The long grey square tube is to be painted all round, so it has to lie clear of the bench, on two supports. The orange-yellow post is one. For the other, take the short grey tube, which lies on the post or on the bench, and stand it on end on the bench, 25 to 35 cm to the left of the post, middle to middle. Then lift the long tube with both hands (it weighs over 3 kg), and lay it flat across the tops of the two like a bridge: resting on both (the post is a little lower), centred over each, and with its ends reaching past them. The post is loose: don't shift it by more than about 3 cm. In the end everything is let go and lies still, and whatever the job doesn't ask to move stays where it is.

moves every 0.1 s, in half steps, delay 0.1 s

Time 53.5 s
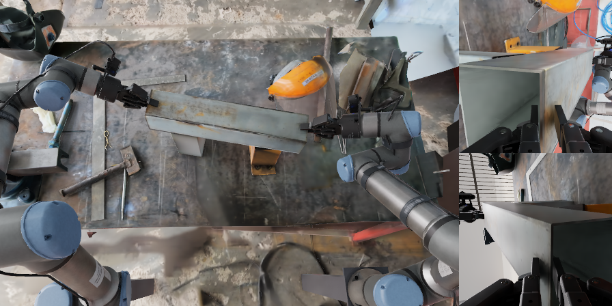C569 R561734358408538513538592494015 L444727375588547488547412494018

R498502498 L502510500
L502508500
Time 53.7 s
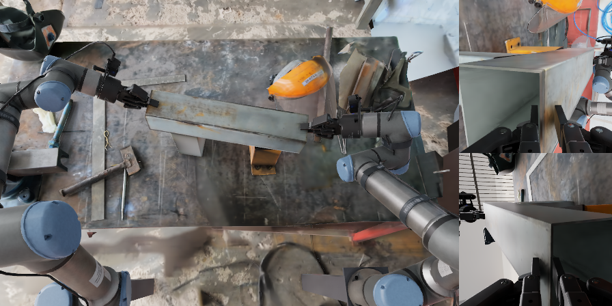C569 R561734358408538513538592494015 L444727375588547488547412494018

L502508500
R498500498502500500540 L502506498500502498538
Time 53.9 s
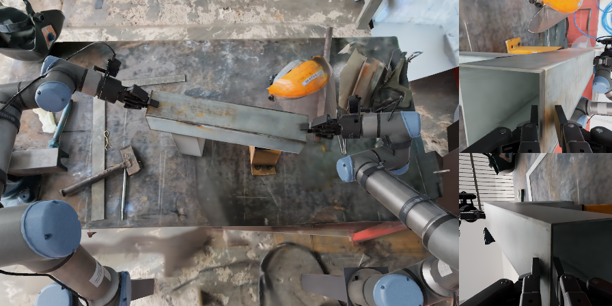C569 R561734358408538513538592494015 L444728375588547488547412494018

R498500498502500500540 L502504498500502498538
R498500500500500500540 L502502500500502500537
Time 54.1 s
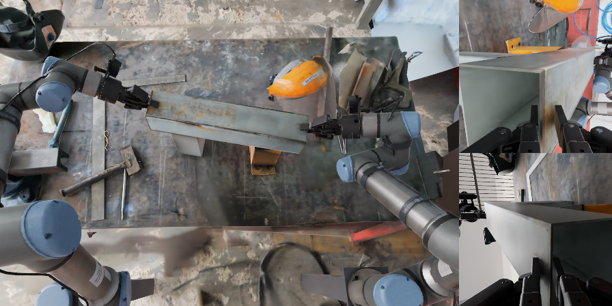C569 R561734358408538513537593494021 L444728375588546488546411494023

R500500500500500500527 L500502500500500502529
R500502500498500500514 L500502500500500502516
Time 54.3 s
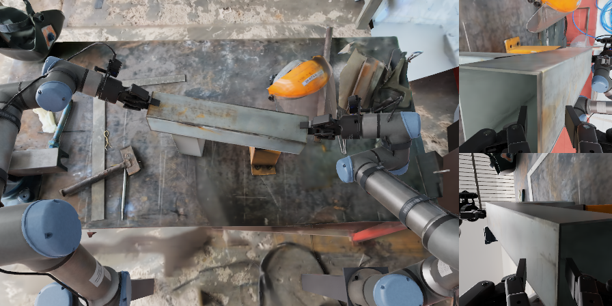C569 R561734358408538513537593495047 L444728375588546488546411493045

hold
hold
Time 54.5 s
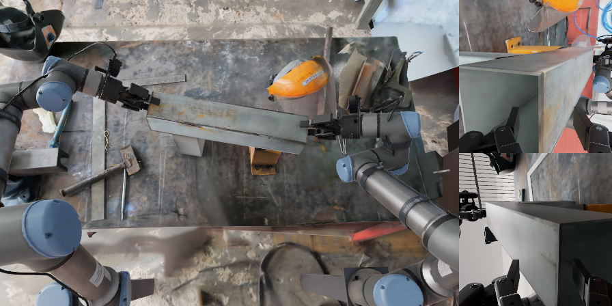C569 R560734358408538513537593495055 L444729375588547488546412493056

hold
R522492496500500500533 L478488502500500500532
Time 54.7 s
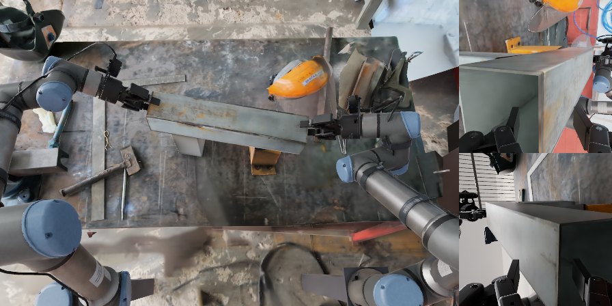C569 R560734358408538513537593495055 L444729375588547488546412493056

R547482494500500500533 L455476506500500500532
R583466487500500500531 L419458513500500500532
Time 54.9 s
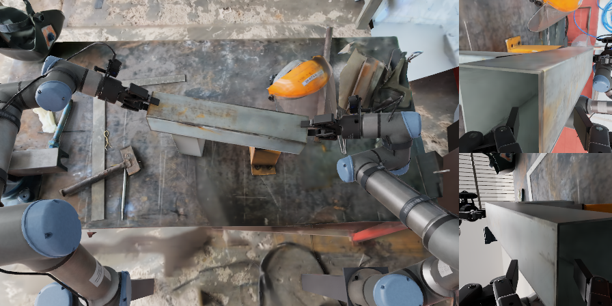C569 R562733357408538513537593494064 L442728375588547488546412494062

R604458485500500500517 L400450515500500500520
R602456483 L400452515500500500508
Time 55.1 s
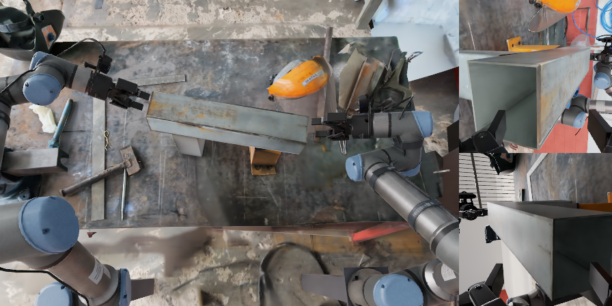C569 R570730356408538513537593494086 L435723376588547488546412493084

R587462488 L417458513
R559470491 L441472511
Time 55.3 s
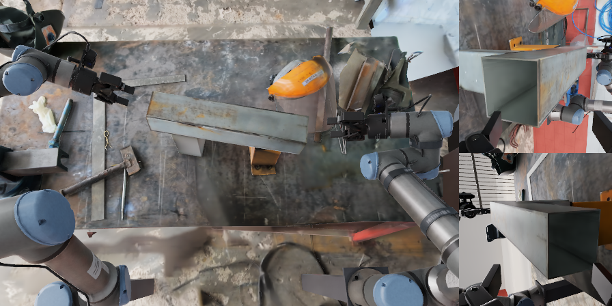C569 R579727355408538513537593494088 L426719377588547488546412493088

R547478494 L455478508
R522488496 L478492504
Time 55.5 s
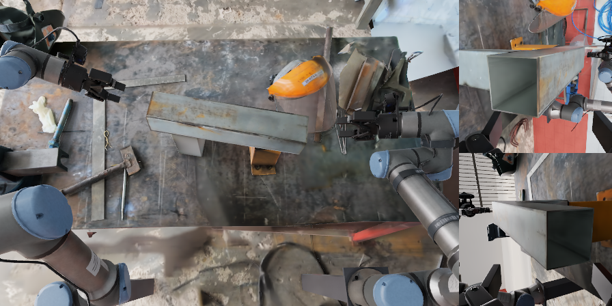C569 R585724354408538513537593494088 L421716378588547488546412493088

R510492499 L490496503
R500496502
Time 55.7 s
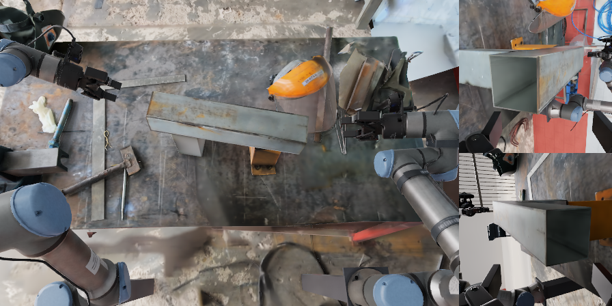C569 R587724354408538513537593494088 L419715378588547488546412493088

hold
hold
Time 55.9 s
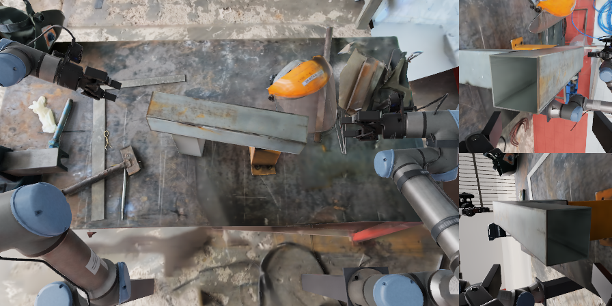C569 R587723354408538513537593494088 L419715379588547488546412493088

hold
hold
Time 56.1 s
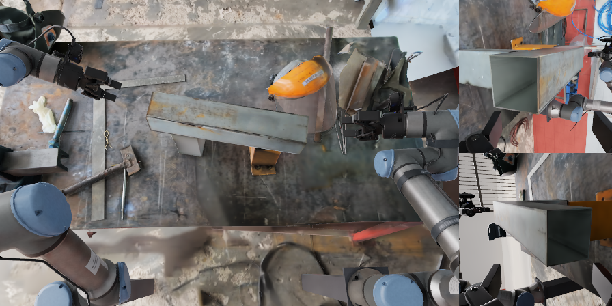C569 R587723354408538513537593494088 L419715379588547488546412493088

hold
hold
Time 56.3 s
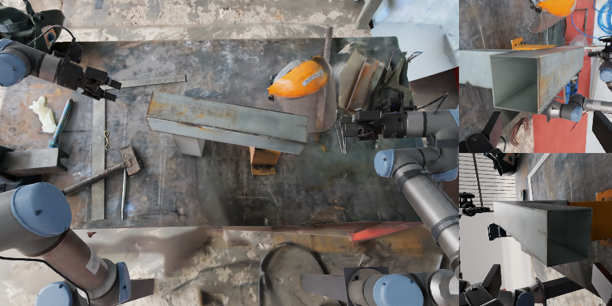C569 R587723354408538513537593494088 L419715379588547488546412493088

hold
hold
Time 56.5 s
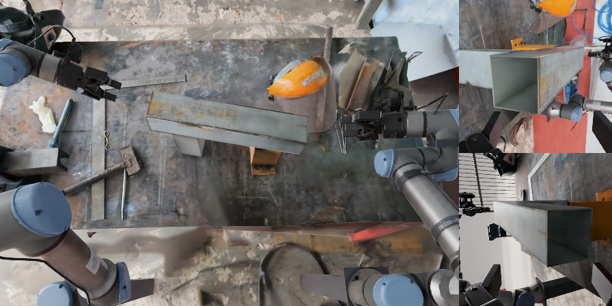C569 R587723354408538513537593494088 L419715379588547488546412493088

hold
hold
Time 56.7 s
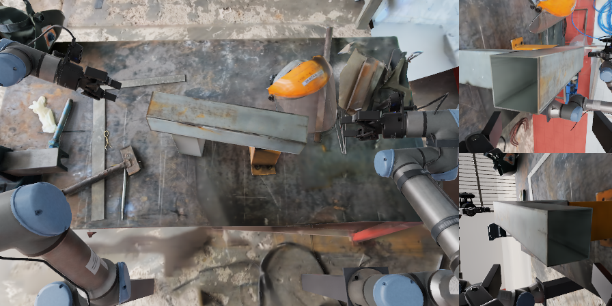C569 R587723354408538513537593494088 L419715379588547488546412493088

hold
hold
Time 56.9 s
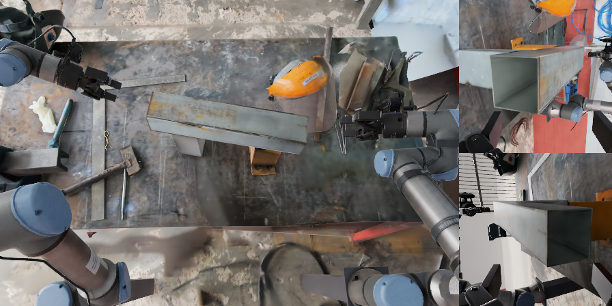C569 R587723354408538513537593494088 L419715379588547488546412493088

hold
hold
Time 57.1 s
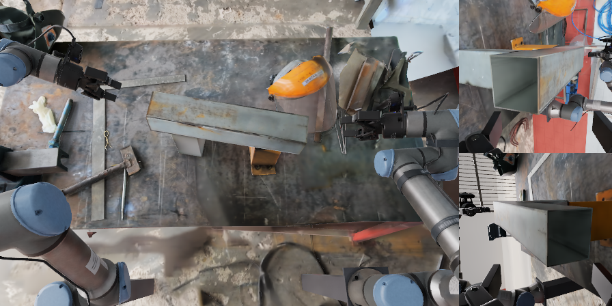C569 R587723354408538513537593494088 L419715379588547488546412493088

done
